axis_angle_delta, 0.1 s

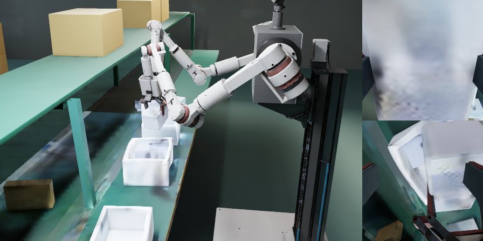R 595 -93 345, 5 14 -99, -94 34 0, 77. L 566 -21 276, -7 -29 -95, 98 -21 0, 67. Base. Camera 203 1670 872, 13 -93 -34, -99 -14 0

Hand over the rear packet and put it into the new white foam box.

right position: -2.8 2.4 0.5; rotation: -0.51 0.10 0.86 7.4; gripper: 7.8
left position: 0.0 0.0 0.0; gripper: 2.6
base: 0.0 0.0 0.0
